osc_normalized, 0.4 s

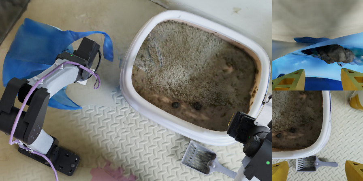R 278 -275 303, 45 1 -89, 0 -100 -1, 66. L 272 342 45, 7 69 -72, -98 -9 -19, 39. Camera 39 -65 1136, 24 11 -97, 41 -91 0

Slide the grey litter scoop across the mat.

[0.000, 0.000, 0.000, 0.000, 0.000, 0.000, -0.12, 0.000, 0.000, 0.000, 0.000, 0.000, 0.000, 0.14]
